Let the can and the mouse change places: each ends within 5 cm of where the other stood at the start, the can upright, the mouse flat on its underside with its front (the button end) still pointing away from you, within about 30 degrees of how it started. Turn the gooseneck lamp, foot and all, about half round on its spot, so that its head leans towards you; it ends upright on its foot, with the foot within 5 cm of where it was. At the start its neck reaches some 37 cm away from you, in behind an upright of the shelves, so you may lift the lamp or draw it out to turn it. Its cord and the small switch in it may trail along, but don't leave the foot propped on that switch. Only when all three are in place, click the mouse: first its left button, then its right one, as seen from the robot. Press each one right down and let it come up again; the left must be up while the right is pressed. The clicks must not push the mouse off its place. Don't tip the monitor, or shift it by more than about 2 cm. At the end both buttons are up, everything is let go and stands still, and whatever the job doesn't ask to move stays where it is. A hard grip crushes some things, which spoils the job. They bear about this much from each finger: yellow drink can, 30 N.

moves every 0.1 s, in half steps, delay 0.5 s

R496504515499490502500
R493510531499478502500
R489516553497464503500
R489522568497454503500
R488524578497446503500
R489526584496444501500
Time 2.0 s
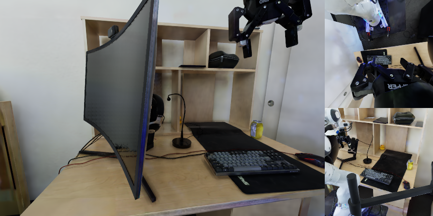C510 R561485325525597502403525507089e605426223

R487526584496442501500
R487524584496442501500
R484522585496442501500
R484520585496442501500
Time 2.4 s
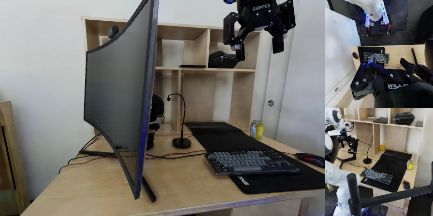C510 R559487332522597505403523492089e605425226

R482516586496442501500
R479514588496440501500
R479514590496440501500
R478514592496440499500
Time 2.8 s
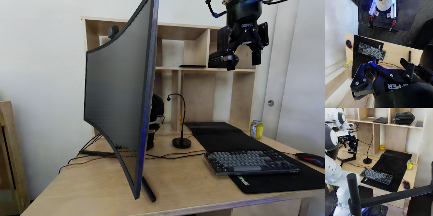C510 R557492343519598508409521465089e606421234

R480516592496442499500
R480516592496442499500
R480516592494442498500
R480514594494442498500
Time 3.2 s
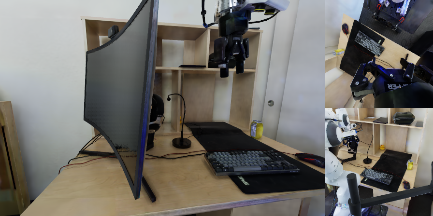C510 R555496353514598511422518441089e605419242

R479514596497442497500
R477516595497442497500
R477516595497442497500
R477516595497440497500
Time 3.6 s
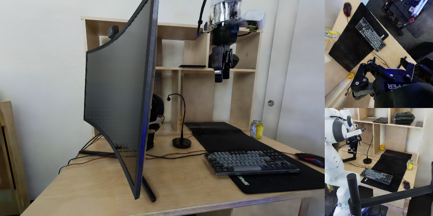C510 R553500364510599512441516421089e603417252

R479516598497440495500
R479516598497442495500
R479516598497442495500
R478516600497442495500
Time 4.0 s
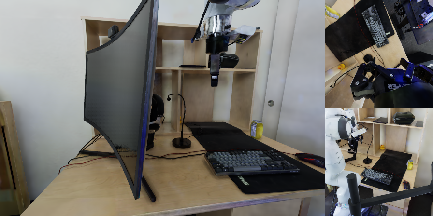C510 R550504376507599511465513407089e601417263

R478516600497442495460
R480518600499442496460
R480518600499442496462
R481518603499442496473
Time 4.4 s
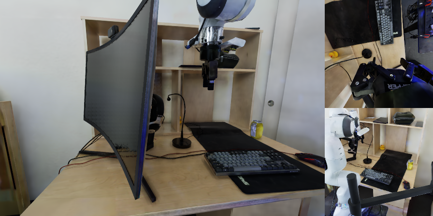C510 R548507387505599510493511401089e598419274

R483516603500442494482
R485516604500442494491
R484518601500442494500
R484518599498442493500
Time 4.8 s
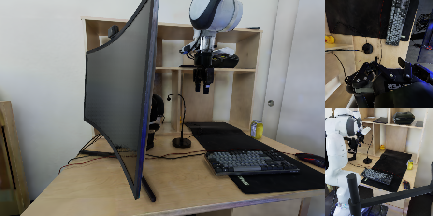C510 R545511398504599509521508403072e594422285

R483518597498442493500
R483516597498442493500
R483516597498442493500
R484516595498442493500
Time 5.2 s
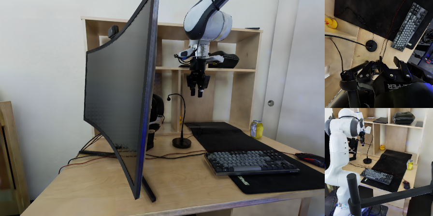C510 R542515410503599510548507412049e591427296

R483516597498444493500
R484516593500446494500
R487510575499460496500
R490508566499464496500
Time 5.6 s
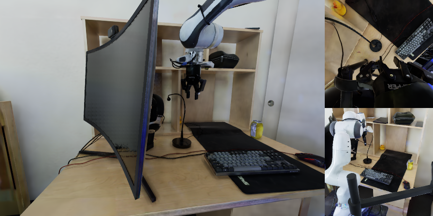C510 R540519421503599510570505429049e588434307

R492504558499468496500
R493500554501470496500
R493500548501474498500
R495500538501480498500
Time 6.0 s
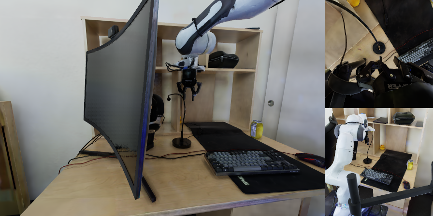C510 R537522432503599510587503450049e586442316

R497498532501484498500
R500498531501484498500
R500496529501484498500
R500498529501484498500
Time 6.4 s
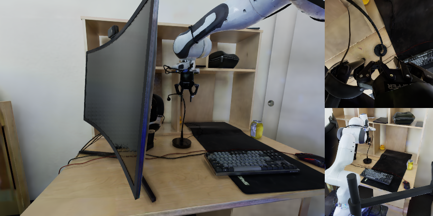C510 R536525440503599511594501466049e584450323

R499498527501486498500
R500496523501488498500
R501494517498492499500
R501492513
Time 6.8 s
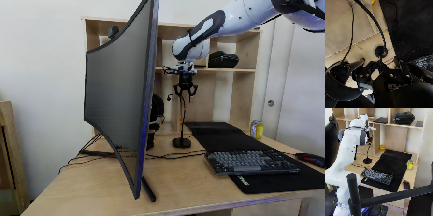C510 R535526443503599512596500472049e583455325

R502492509
R502492509
R502492507
R502494507
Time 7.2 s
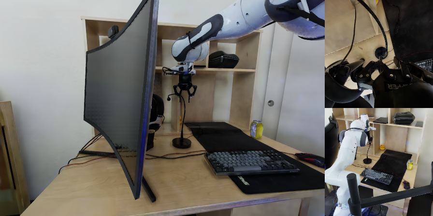C510 R535526445503599512597500477049e582457327

R503496505
hold
hold
hold
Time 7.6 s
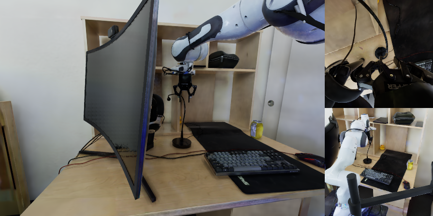C510 R535526446503599511598500478049e582459328

hold
hold
hold
hold
